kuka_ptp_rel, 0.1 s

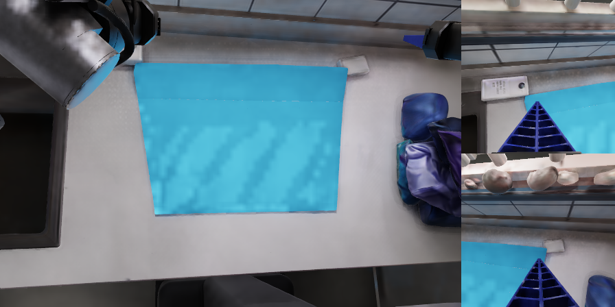R joints -38 -62 17 -116 -59 74 -50, 480 -228 216, 60 23 -77, 14 -97 -19, 0. L joints -33 68 -16 -116 59 70 50, 480 248 215, 60 -21 -77, -13 -98 16, 0. Camera 154 200 724, 22 -18 -96, -4 -98 18

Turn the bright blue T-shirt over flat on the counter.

R: PTP_REL {A1 0.99, A2 0.74, A3 1.06, A4 -0.25, A5 0.87, A6 -0.18, A7 0.47}
R: GRIP(38.0)
L: PTP_REL {A1 1.71, A2 -0.21, A3 -0.36, A4 -0.27, A5 -0.08, A6 -0.77, A7 0.05}
L: GRIP(38.0)
